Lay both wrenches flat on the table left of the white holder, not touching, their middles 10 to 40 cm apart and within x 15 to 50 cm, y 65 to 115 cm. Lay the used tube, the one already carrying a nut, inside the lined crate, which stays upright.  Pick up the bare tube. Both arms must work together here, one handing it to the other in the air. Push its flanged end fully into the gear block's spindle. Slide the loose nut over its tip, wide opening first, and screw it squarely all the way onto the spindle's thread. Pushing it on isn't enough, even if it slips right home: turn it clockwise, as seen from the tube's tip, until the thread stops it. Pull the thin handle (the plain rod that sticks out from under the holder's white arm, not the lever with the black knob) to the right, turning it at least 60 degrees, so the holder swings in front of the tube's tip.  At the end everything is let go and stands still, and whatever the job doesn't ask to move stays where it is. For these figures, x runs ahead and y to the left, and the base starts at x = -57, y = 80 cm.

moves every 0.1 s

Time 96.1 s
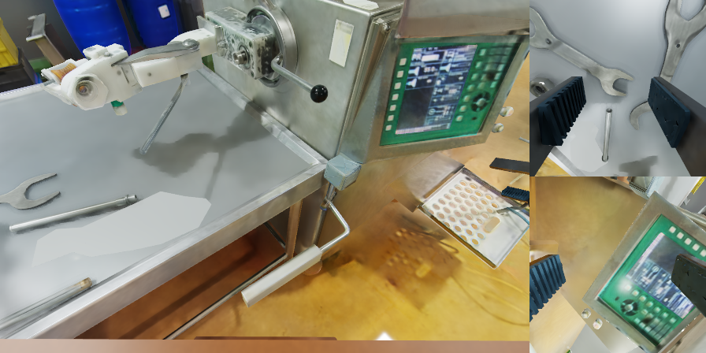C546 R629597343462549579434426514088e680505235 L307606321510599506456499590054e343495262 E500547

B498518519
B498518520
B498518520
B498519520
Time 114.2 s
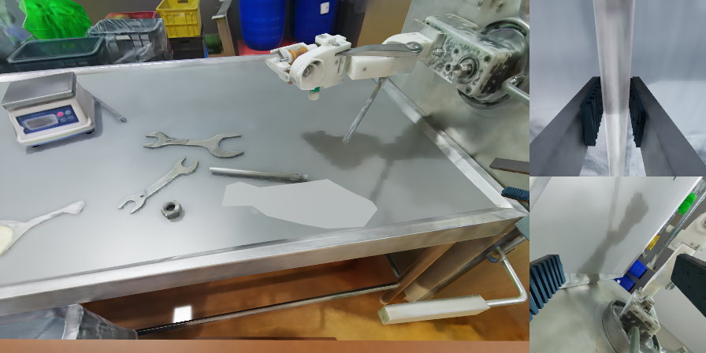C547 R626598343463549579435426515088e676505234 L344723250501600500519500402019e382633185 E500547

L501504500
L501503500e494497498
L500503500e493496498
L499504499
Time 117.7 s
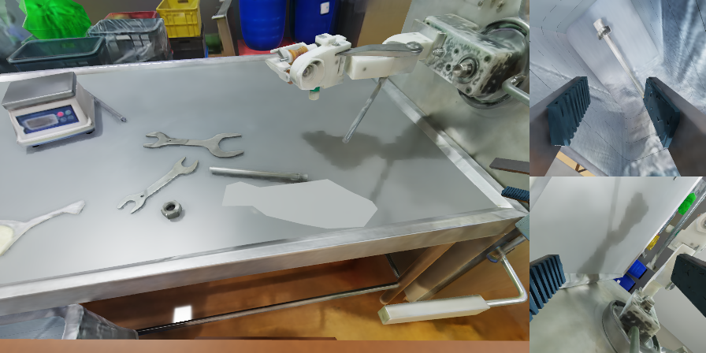C547 R626598343463549579435426515088e676505234 L344655250501600501460501408046e352602176 E500547

L498443501500517501500
L498467501500509501500
L498492501
hold
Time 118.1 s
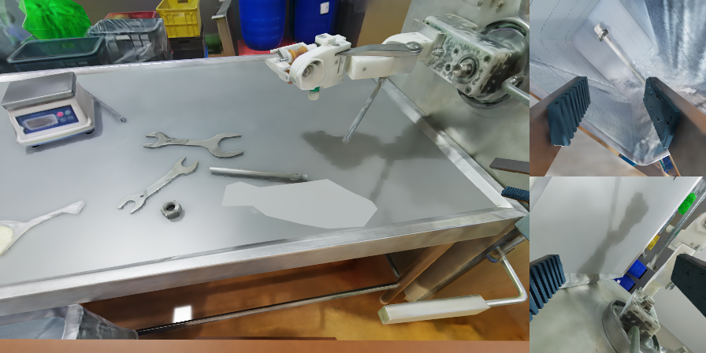C547 R626598343463549579435426515088e676505234 L344640251500600501447501415046e345596179 E500547

hold
L501500502500501499500e498499501
L502499506500502498500e494497505
L504498512500503496500e488495510
L508497518500505495500e482491516
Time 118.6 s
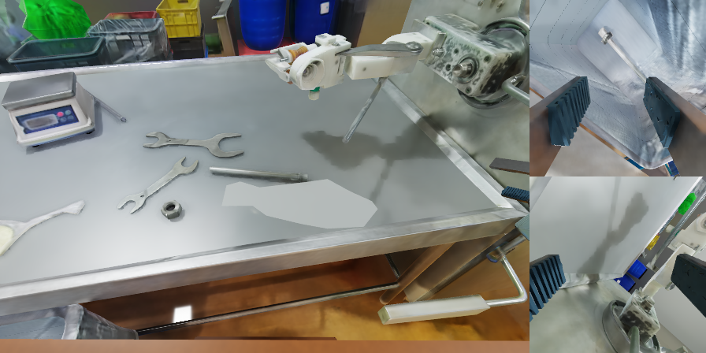C547 R626598343463549579435426515088e676505234 L345640254504600501444503417046e341594182 E500547

L511495524500506493500e478488522
L514493528499507492500e474485528
L517491531499507491500e471481534
L520490534498508489500e470477540
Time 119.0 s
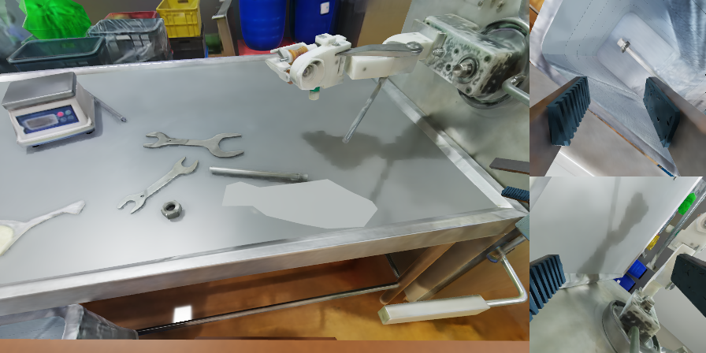C547 R626598343463549579435426515088e676505234 L352637267518598499437511423046e330587194 E500547

L524488535496508488500e469474547
L528485536494508488500e471471554
L531483537493507488500e474468560
L534482538492505488500e478465564
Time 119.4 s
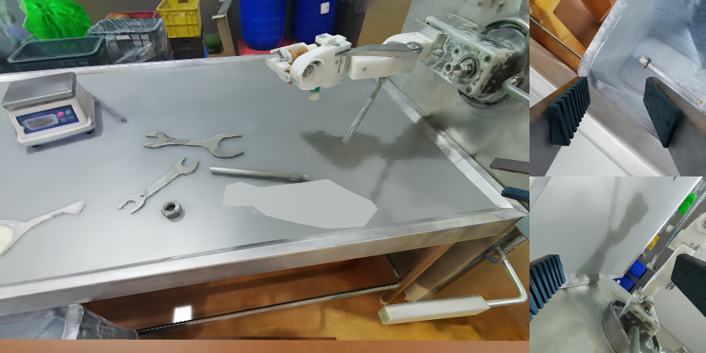C547 R626598343463549579435426515088e676505234 L363631280534594489432516428046e320577213 E500547

L537481538490504489500e484463569
L539481539489503491500e490461574
L541481541488501492500e498460577
L544484540486499494500e507461579
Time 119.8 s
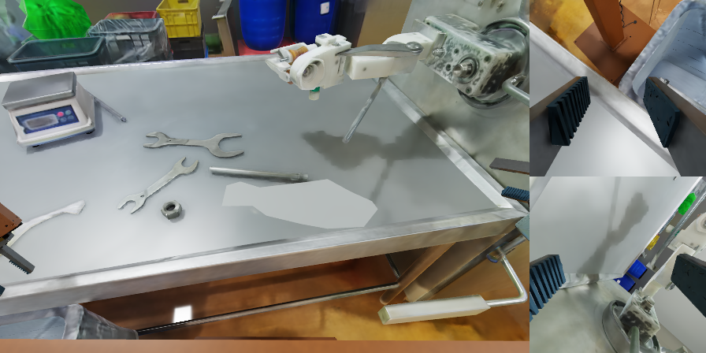C547 R626598343463549579435426515088e676505234 L383622299549583472434515427046e316558248 E500547

L546485543486497496500e515459579
L548486547487495498500e524459578
L550492548488493500500e533461576
L551496549489492503500e541464573
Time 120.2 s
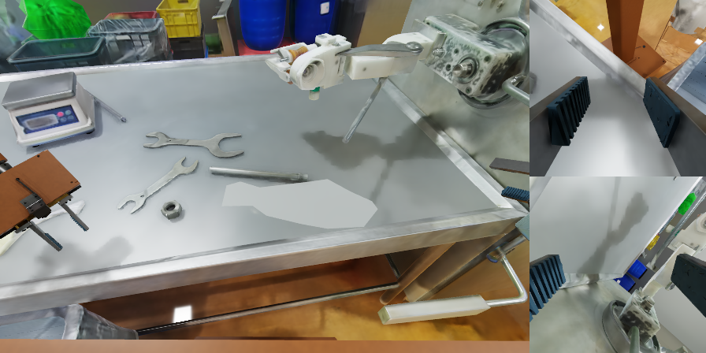C547 R626598343463549579435426515088e676505234 L404616319555574462442502419046e327542280 E500547

L551500550490491505500e549467569
L553505551492490506500e556469564
L552510550495490507500e562472558
L552512550497490508500e566477551
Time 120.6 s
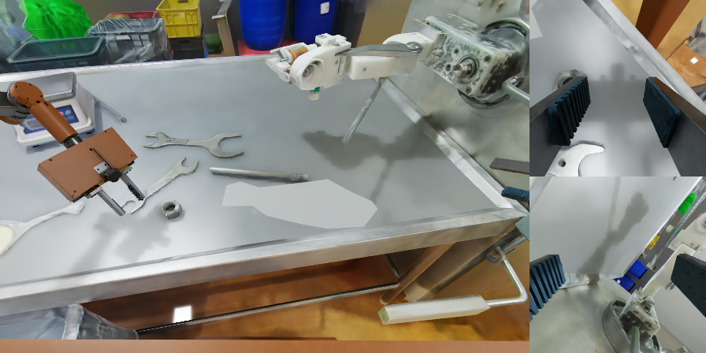C547 R626598343463549579435426515088e676505233 L426618341555575464456489411046e350530305 E500547

L551514549498490509500e569481545
L551515547501490509500e571485538
L549515545503491509500e570488531
L548514542504492508500e569492525
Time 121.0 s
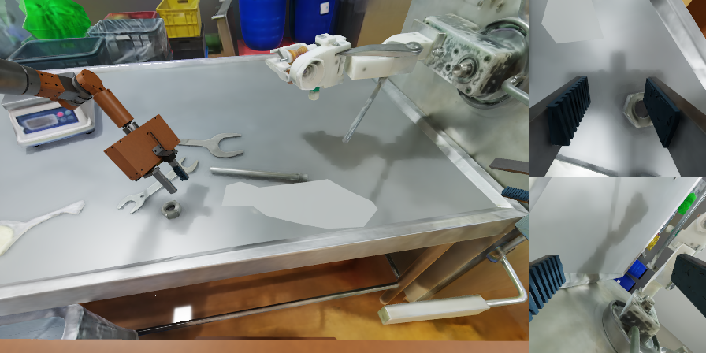C547 R626598343463549579435426515088e676505233 L447624362551582474472486405046e379523320 E500547

L547513540505493508500e567495519
L544511536506494507500e563497514
L542509531506495505500e557499509
L539508526506496504500e551501505
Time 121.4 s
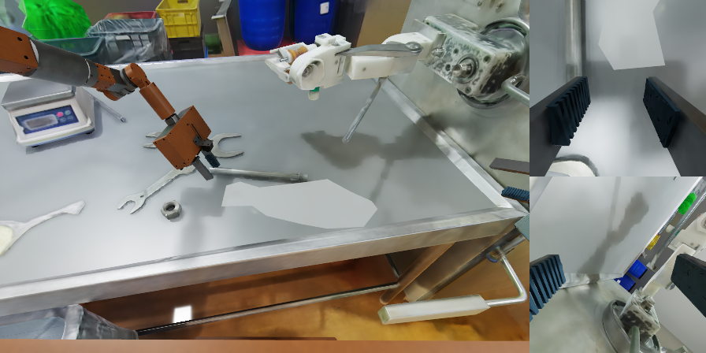C547 R626598343463549579435426515088e676505233 L464627375547587484482492402046e401522326 E500547

L535506522506496504500e545501502
L530504517505497503500e537502500
L525502513504498502500e529503500
L518502510503499502500e521502499
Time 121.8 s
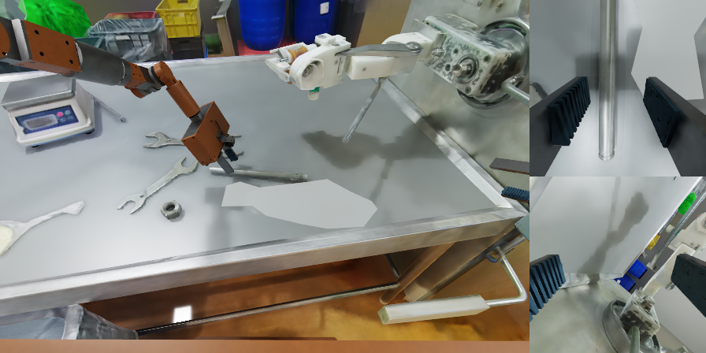C547 R626598343463549579435426515088e676505233 L477629384543590494488499401046e418522326 E500547

L510501505e512502499
L504501501e504500500
hold
hold
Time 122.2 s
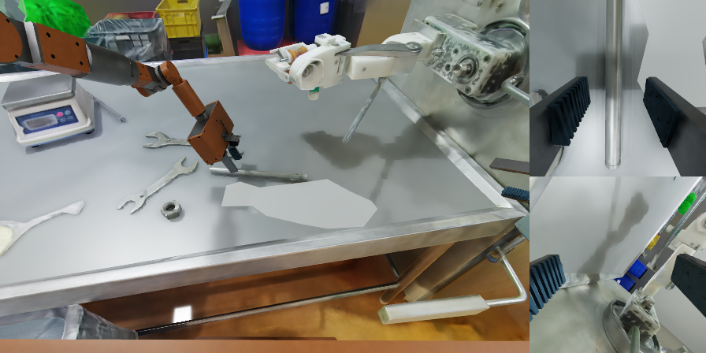C547 R626598343463549579435426515088e676505233 L479629385542590495488500401046e420523327 E500547

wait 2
L500505501
L500510502
L500512502500501500500
L500511502
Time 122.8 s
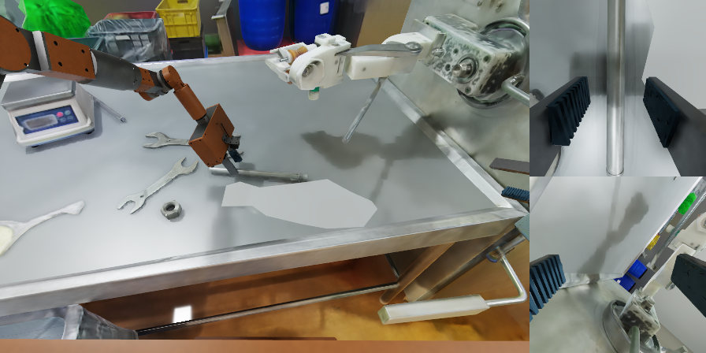C547 R626598343463549579435426515088e676505233 L479632386543590494487500401046e421526327 E500547

L500511501
L500512501
L500512500
L500512500
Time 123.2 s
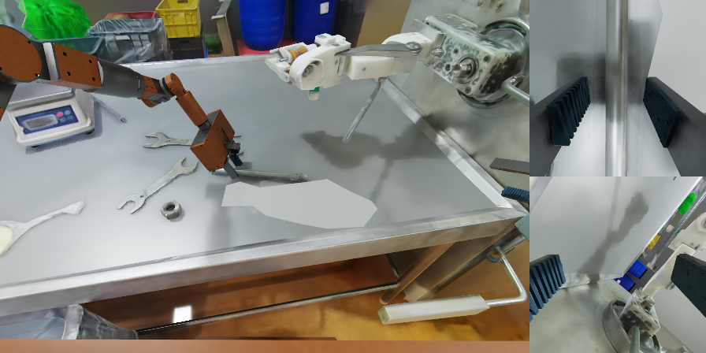C547 R626598343463549579435426515088e676505233 L479637386543590494487500401046e421529328 E500547

L501507500500501500460
L500502499500501500460
L500500500501500500464
L500500500500500500476
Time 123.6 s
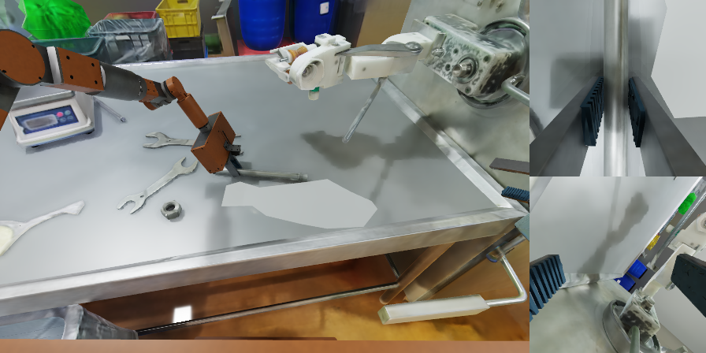C547 R626598343463549579435426515088e676505233 L479638386543590494486500401019e421530329 E500547

L500500500500500500481
L500500500500500500481
L500500500500500500481
L502479496500497500490
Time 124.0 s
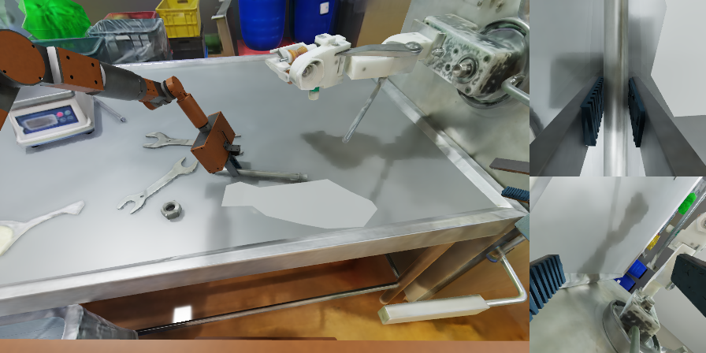C547 R626598343463549579435426515088e676505233 L479638386542590494486500401019e421531329 E500547

L504458492500494500490
L507452485501488500490
L509456479501483500490
L511457475500483500490
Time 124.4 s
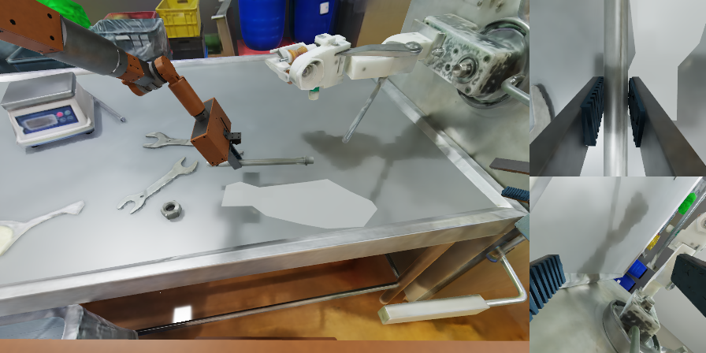C547 R626598343463549579435426515088e676505233 L481622379542591501504499400019e421510321 E500547

L511457477500483500490
L511457476501483500490
L510457477501483500490
L510454476501483500490
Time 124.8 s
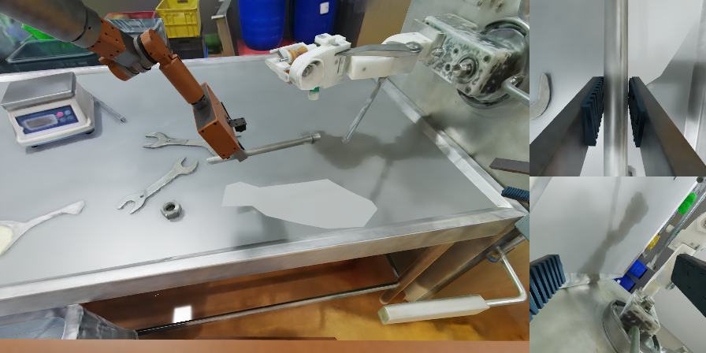C547 R626598343463549579435426515088e676505233 L486605369541591512530499405019e425490306 E500547

L510451477501482500490
L511449477501482500490
L511449478501483501490
L510450478501483501490
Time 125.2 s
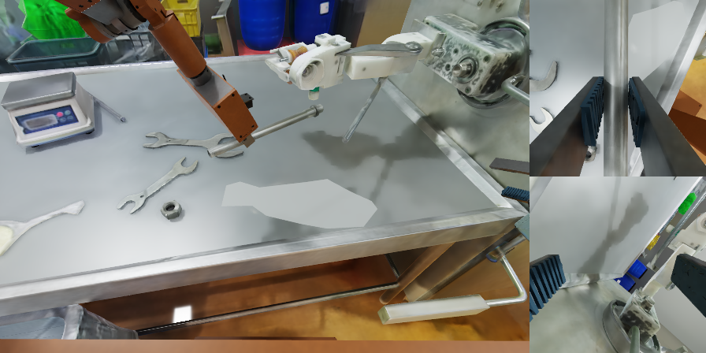C547 R626598343463549579435426515088e676505233 L491582357535591523558499418019e437474280 E500547

L510450479501483501490
L510449479501483500490
L510449479502483500490
L506470488502491501490
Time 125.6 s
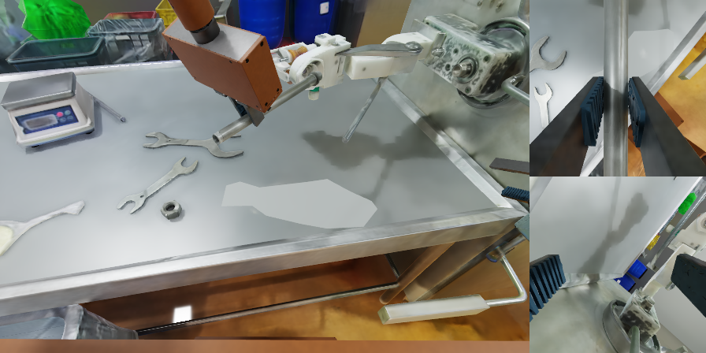C547 R626598343463549579435426515088e676505234 L496563348529591531575499434019e449468257 E500547

L501491498
hold
hold
hold
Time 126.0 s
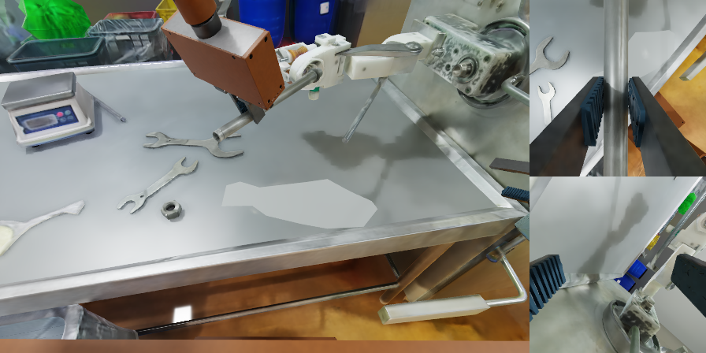C547 R626598343463549579435426515088e676505234 L496562348527591532576500435019e450469255 E500547

hold
R499500500500499499500e499499501
R494498500500495495500e496493504
R487497500499489489500e491486509
R481497500497484484500e485478515
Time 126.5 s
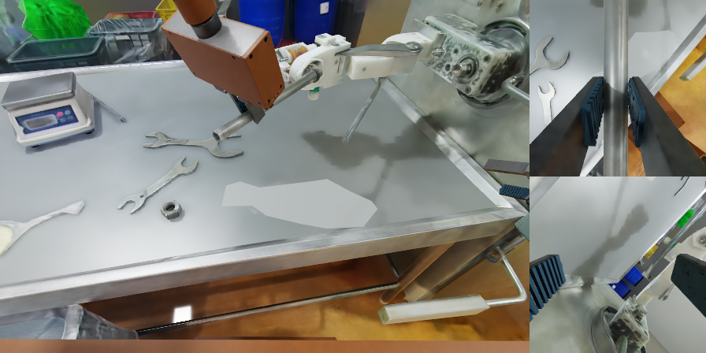C547 R622597343460554574425434508088e672501236 L496562348527591532576500435019e450469255 E500547

R478497500497481479500e480473520
R478499500496478474500e474469525
R480500500495475469500e469467529
R484501502496473464500e462465533
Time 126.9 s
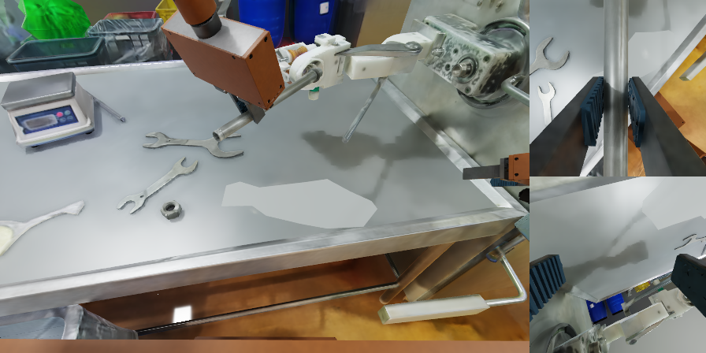C547 R614597342462572558408463486088e663490245 L496562348527591532576500435019e450469255 E500547

R486499506497472461500e456466538
R489496512497473458500e451469541
R489489521500473456500e446473543
R483482530503472456500e441478543
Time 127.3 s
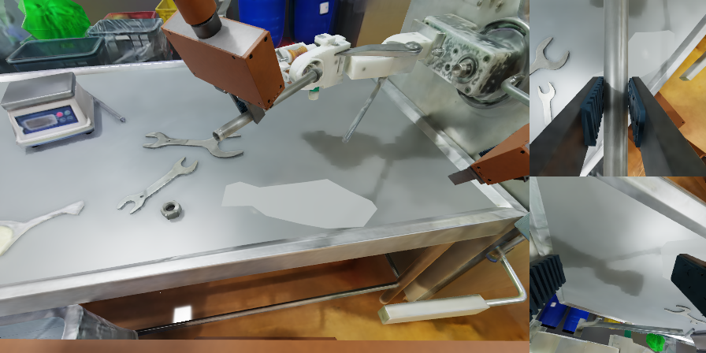C547 R610595347493589545417520448088e643477261 L496562348527591532576500435019e450469255 E500547

R474475537506473457500e438483543
R461468542510474459500e435489542
R445464543513474463500e434495539
R429462540515475467500e435500536
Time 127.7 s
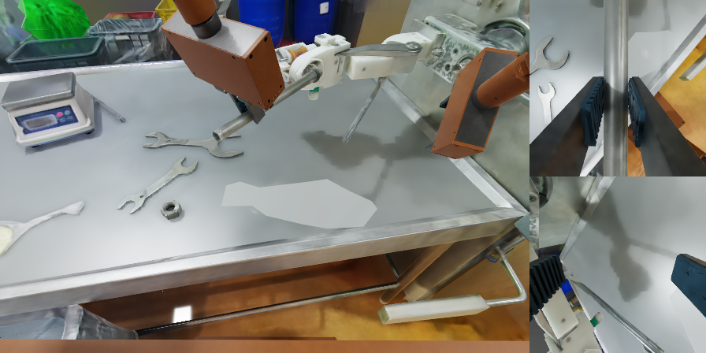C547 R595581365525575561468566432088e617472278 L496562348527591532576500435019e450469255 E500547

R416463533517476472500e437505532
R408466524518477478500e440509528
R407470513518478483500e445511523
R411475503516481488500e451513518
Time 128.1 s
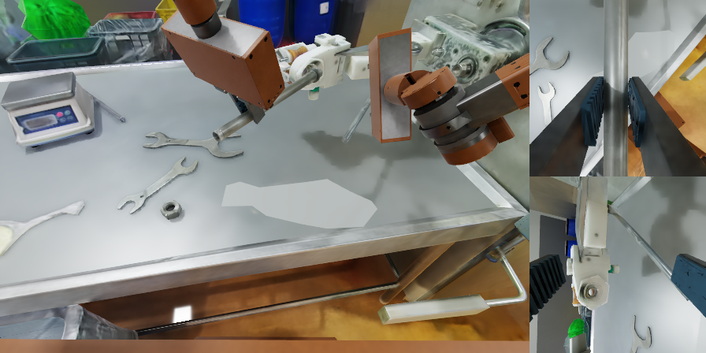C547 R558565376522546586516585451088e592475290 L496562348527591532576500435019e450469255 E500547

R420480495514484492500e458513514
R433485491511487495500e466511510
R451490491508490497500e475509507
R471494494505494498500e486506504
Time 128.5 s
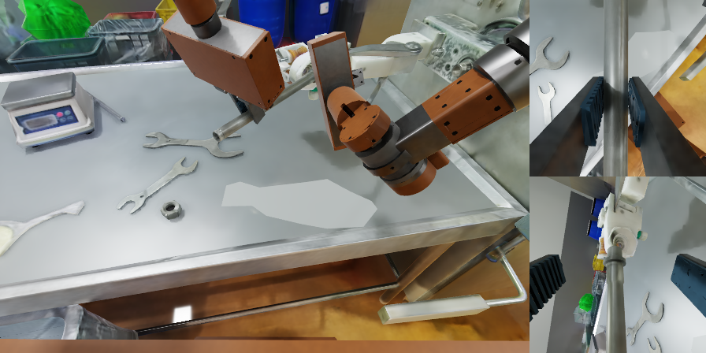C547 R529557373506528596532590472088e578480294 L496562348527591532576500435019e450469255 E500547

R489499497e494502501
R497500499
hold
hold
hold
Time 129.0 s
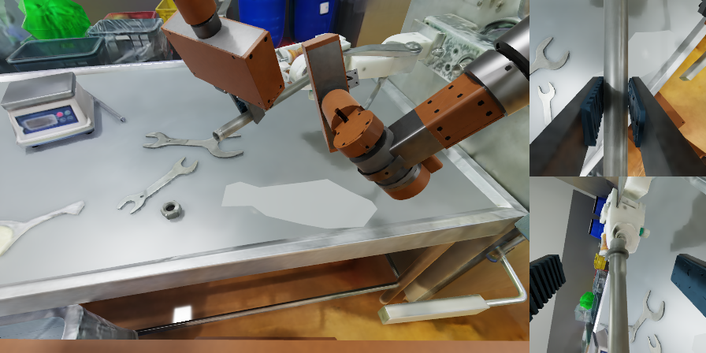C547 R527557372505527596533590473088e576480295 L496562348527591532576500435019e450469255 E500547

R496502502500500500460
R492504504500499500460
R494503503500499500468
R495503503500500500481
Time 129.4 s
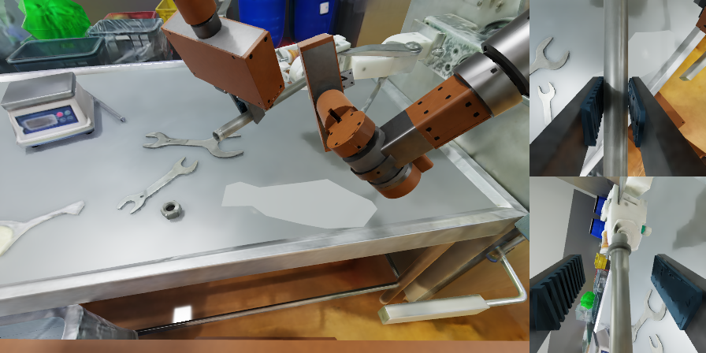C547 R526557373505527596533591473054e575481296 L496562348527591532576500435019e450469255 E500547

R494503504500499500493
R494503503
R495503503
R495503504
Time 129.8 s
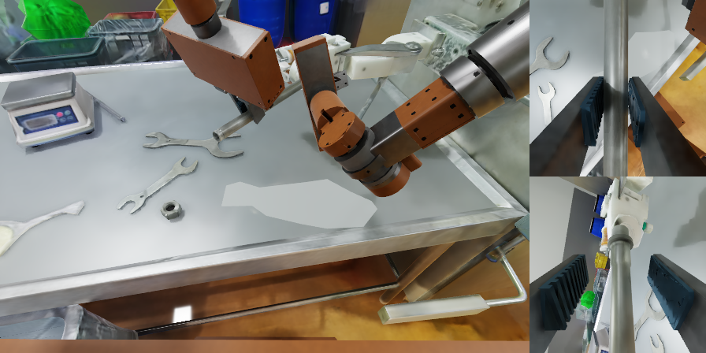C547 R523559375504527596533591473048e573482297 L496562348527591532576500435019e450469255 E500547

R495503504
R496503503
R497502502
R497502502
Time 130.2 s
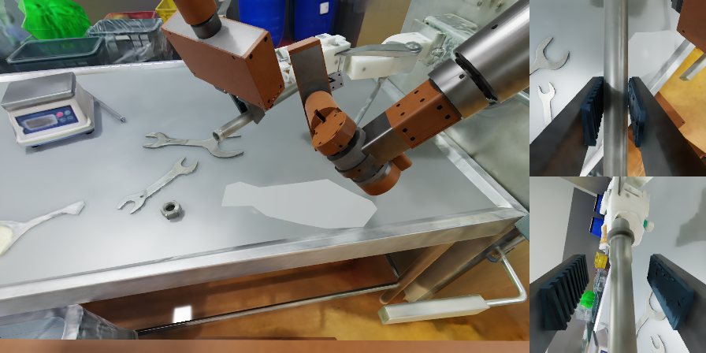C547 R522559376504527596533591473048e572484298 L496562348527591532576500435019e450469255 E500547

R497502502
R497502502
R497502502
R497502502
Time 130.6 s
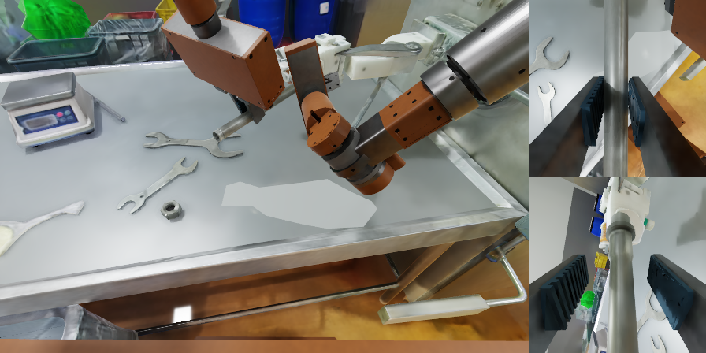C547 R521560377504527596533591473048e571484298 L496562348527591532576500435019e450469255 E500547

R498501501
R498501501
R498501502
R498502502
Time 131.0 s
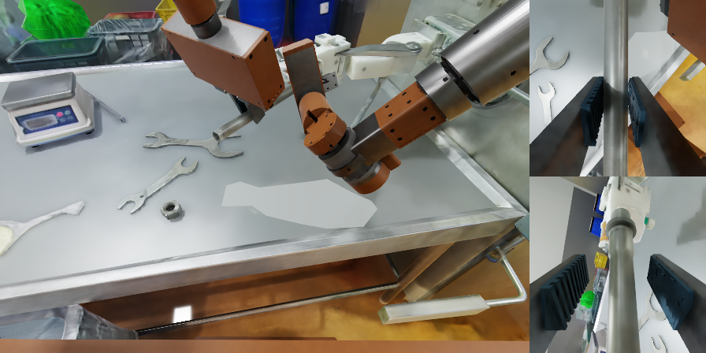C547 R520561378504527596533591473048e571485299 L496562348527591532576500435019e450469255 E500547

R498501502
R498501501
R498501501
R498502502
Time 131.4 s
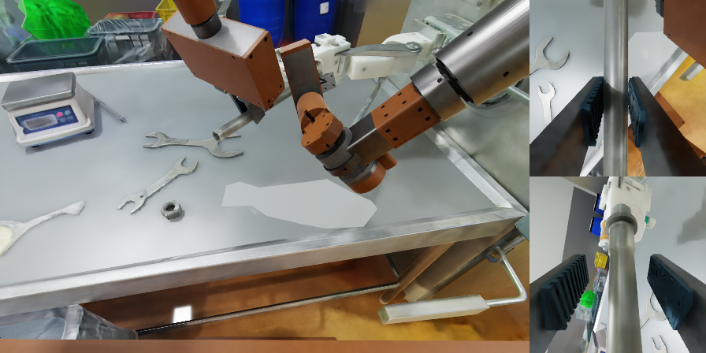C547 R519561378504527596533591473048e570486299 L496562348527591532576500435019e450469255 E500547

R498502502
R498501501
R499501500500500500460
R499500500500500500460
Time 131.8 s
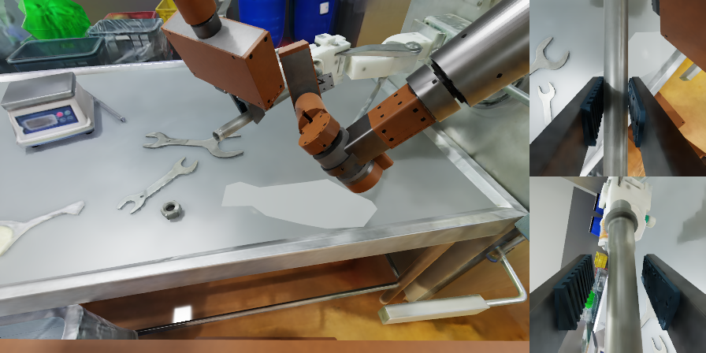C547 R519561379504527596533591473038e570486300 L496562348527591532576500435019e450469255 E500547

R499500500500500500461
R500500500500500500473
R500500500500500500481
R500500500500500500481
R500500500500500500481
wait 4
L501500500500500500527
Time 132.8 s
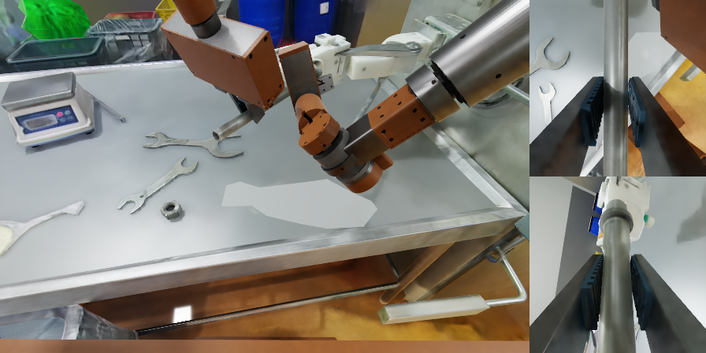C547 R519562379504527596533590473019e570486300 L496562348527591532576500435021e450469255 E500547

L500500500500500500527
L500500500500500500522
L500501500500500500510
hold
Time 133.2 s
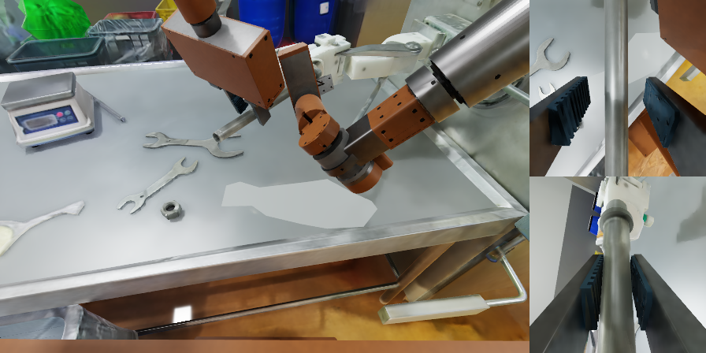C547 R519563379504528596534590473019e570486300 L496562348528591532576500435046e450468254 E500547

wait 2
L498477499
L496453498
L484447496
L474453490
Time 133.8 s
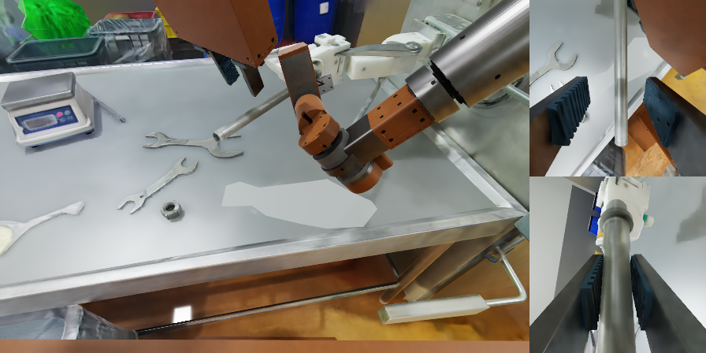C547 R519563379504528596533590473019e570486300 L493547347527591532575500434046e448466250 E500547

L469454487
L468454486
L468454486
L468455487
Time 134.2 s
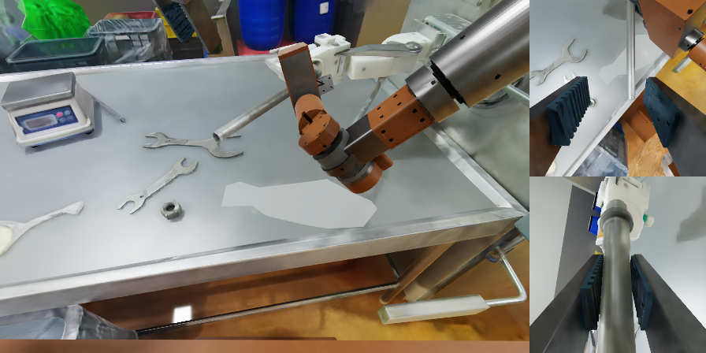C547 R519563379504528596533590473019e570486300 L478526340527591532576500434046e437462241 E500547

L468455487
L467455486
L467455486
L468455486
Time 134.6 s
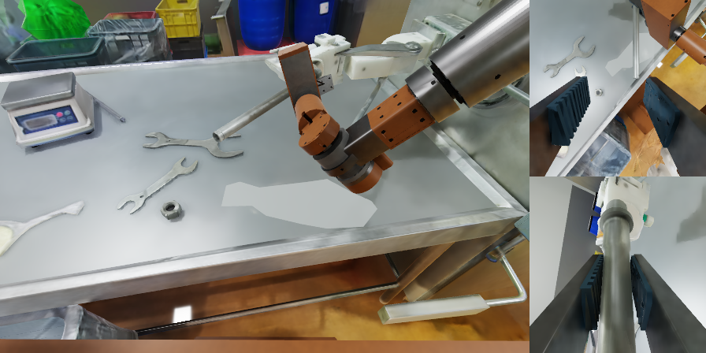C547 R519563379504528596533590473019e570486300 L464508333527591532575500434046e428459236 E500547

L482474493
L495493499
hold
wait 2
R515502513501505501490e505504506
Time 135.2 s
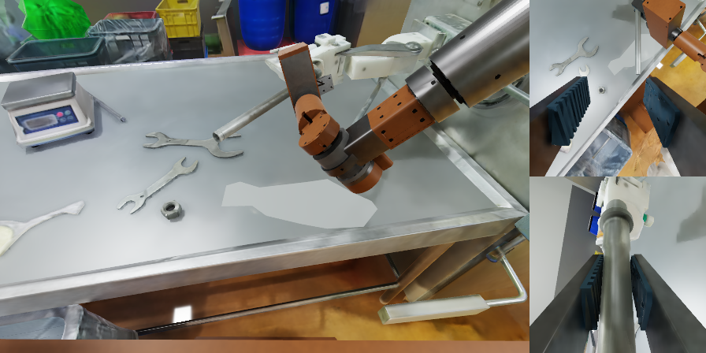C547 R519562379505527596533590473019e571487301 L460503332528590533576500435046e426459235 E500547

R558505544502517505490e518514520
R612514571504531508490e534526534
R655523576507540507490e544537540
R597518541504524503490e527525524
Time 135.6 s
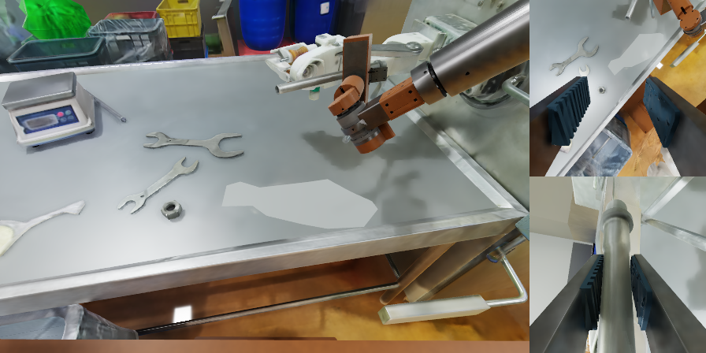C547 R565567405542522588512595470019e582497313 L460503332528590533576500435046e426459235 E500547

R597520528504522500490e527525521
R620521527506527499490e531532523
R602520515504522498490e527526517
R540508504502508499490e511510506
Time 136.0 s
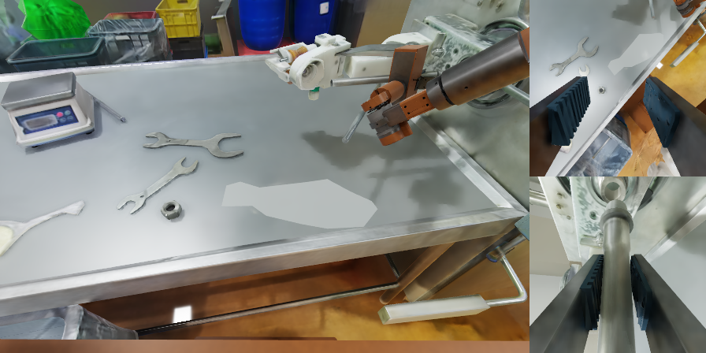C547 R603575413566517573505596474019e592507320 L460503332528590533576500435046e426459235 E500547

R507502501
hold
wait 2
R502500501
R504499502
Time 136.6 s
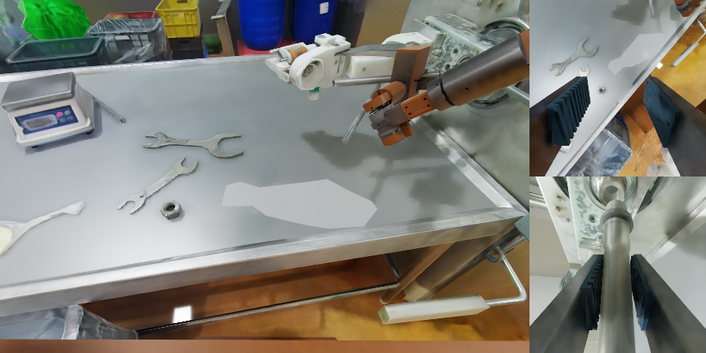C547 R603575414566516573505596474019e592508320 L460503332528590533576500435046e426459235 E500547

R505499502
R505499502
R505499502
R504499502
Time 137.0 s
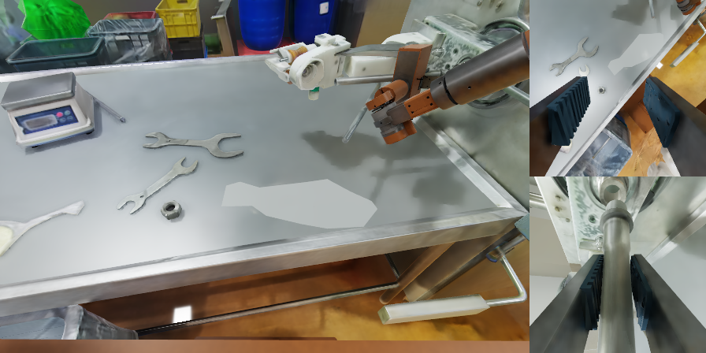C547 R605574414566517573505596474019e593507320 L460503332528590533576500435046e426459235 E500547

R504499502
R504499502
R503499501
R502500501
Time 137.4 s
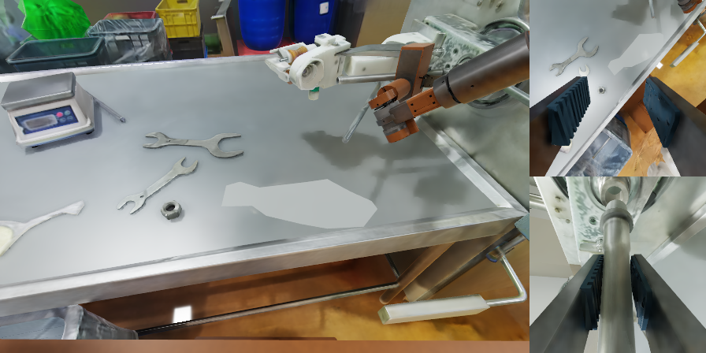C547 R606574415566516573505596474019e594507320 L460503332528590533576500435046e426459235 E500547

R502500501
R502500501
R502500501
R503499501
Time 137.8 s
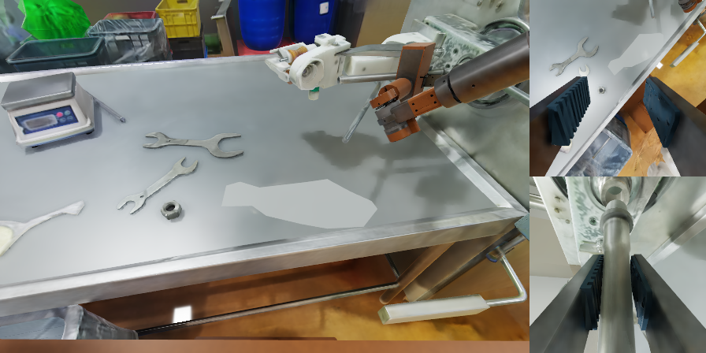C547 R607574416566516573505596474019e595507320 L460503332528590533576500435046e426459235 E500547

R503499501
R502499502
R502499502
R503500501
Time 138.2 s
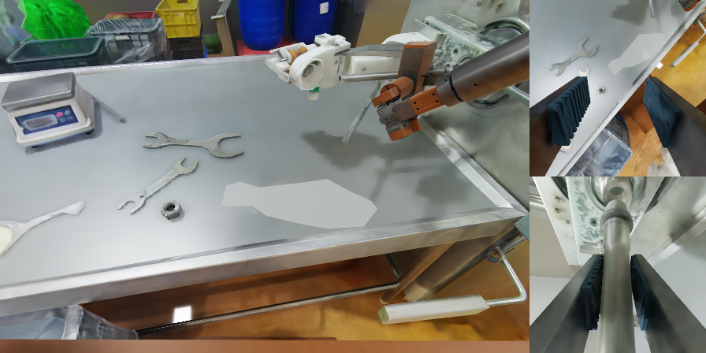C547 R608573416566516573505596474019e595507320 L460503332528590533576500435046e426459235 E500547

R503500501
R502499501
hold
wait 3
R502500500
